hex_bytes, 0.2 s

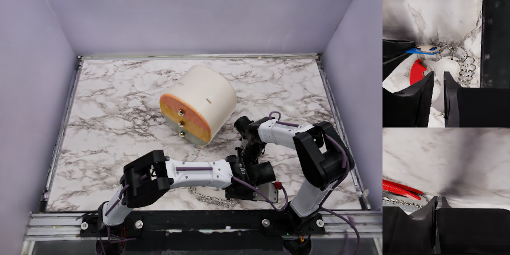R 174 951 320, -23 93 -27, 97 20 -15, 3. L 145 923 269, 26 96 7, -15 11 -98, 16. Camera 965, 0 87 49, 100 0 0

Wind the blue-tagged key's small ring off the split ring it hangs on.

8037F97F2800800800FFF800800800800800800D35
